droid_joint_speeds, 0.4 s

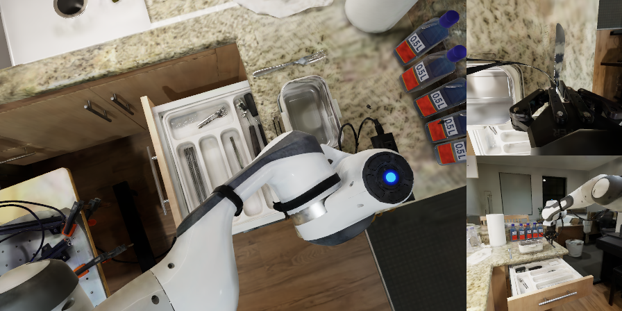R joints -12 53 19 -63 -19 120 -162, 801 -18 48, 13 -5 -99, -17 -99 2, 13. Camera 561 56 772, 6 11 -99, 92 -39 1

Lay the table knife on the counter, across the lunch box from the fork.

[-0.06, 0.09, 0.12, -0.01, -0.14, 0.05, 0.05, 1.00]
